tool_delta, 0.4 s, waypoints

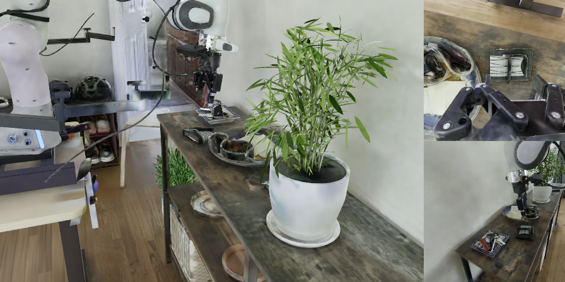R -20 411 1318, -11 98 -15, -53 7 84, 70. Camera 553, 0 39 92, 100 -1 0

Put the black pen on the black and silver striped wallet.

R507506492496499498518
